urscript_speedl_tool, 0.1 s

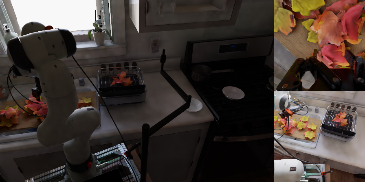R -576 811 974, -21 98 -6, -31 -13 -94, 68. Camera 936, 0 61 79, 100 -1 0

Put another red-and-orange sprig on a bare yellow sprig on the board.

speedl(in_tool([0.081, -0.130, -0.128, 0.07, 0.11, 0.40]), a=5)
rq_move(32)
